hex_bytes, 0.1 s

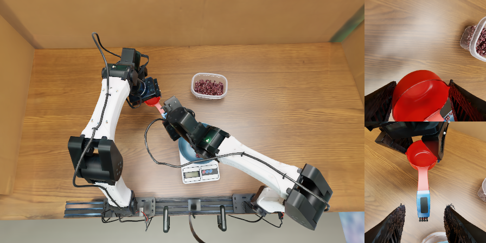R -50 712 271, -47 65 59, 79 1 61, 48. L -127 738 369, 28 94 19, 92 -32 22, 64. Camera 903, -1 94 34, 100 1 0

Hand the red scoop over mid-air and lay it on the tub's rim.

7EC7FA8748037F37F67888008008008008008005A1
